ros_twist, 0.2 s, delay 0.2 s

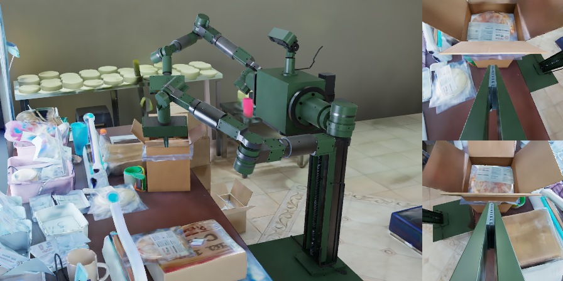R 432 -280 282, 19 62 -77, 96 -28 1, 0. L 527 54 250, -18 -62 -77, -96 28 0, 0. Camera 946 1676 868, -32 -88 -34, -94 34 0

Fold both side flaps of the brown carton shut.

right_twist: {linear: {x: 0.000, y: 0.004, z: -0.060}, angular: {x: 0.00, y: 0.00, z: 0.00}}
right_gripper: {position: 0.000}
left_twist: {linear: {x: -0.004, y: -0.005, z: -0.059}, angular: {x: 0.00, y: 0.00, z: 0.00}}
left_gripper: {position: 0.000}
